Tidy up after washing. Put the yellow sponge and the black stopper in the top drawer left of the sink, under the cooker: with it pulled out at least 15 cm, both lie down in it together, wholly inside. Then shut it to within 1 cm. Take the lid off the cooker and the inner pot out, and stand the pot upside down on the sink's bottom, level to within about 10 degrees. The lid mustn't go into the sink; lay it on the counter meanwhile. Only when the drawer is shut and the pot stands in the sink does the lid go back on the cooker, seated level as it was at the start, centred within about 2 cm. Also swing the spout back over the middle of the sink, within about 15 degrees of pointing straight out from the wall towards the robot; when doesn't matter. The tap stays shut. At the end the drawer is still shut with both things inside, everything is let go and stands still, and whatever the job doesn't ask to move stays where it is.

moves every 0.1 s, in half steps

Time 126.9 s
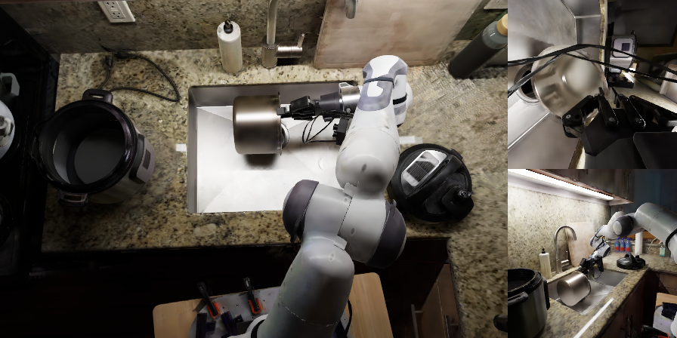C577 R518739344402521494479402495025e541661260

R494532501492498498523
R496532500492498498514
R497528499492498498506
R499518498
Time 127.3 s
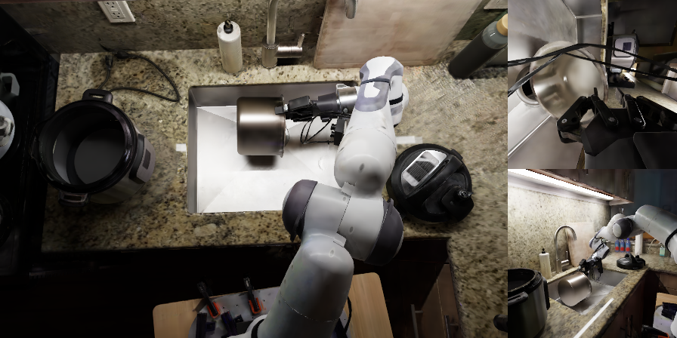C577 R517742345402520493480402497044e541664261

R503508498
R505500497
R505498497
R504496495
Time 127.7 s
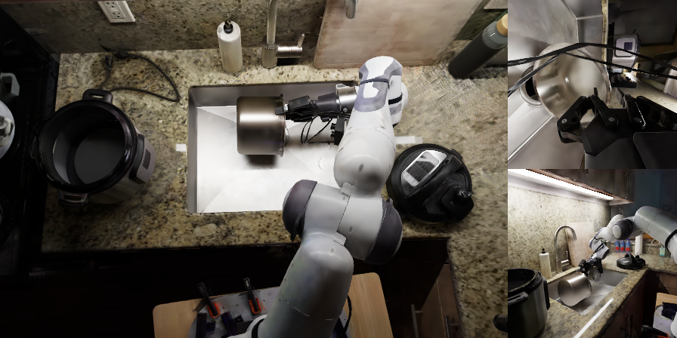C577 R518743345403521492479402498044e541665261

R502498496
R500498496
R510488496501500494500
R521478499502500487500
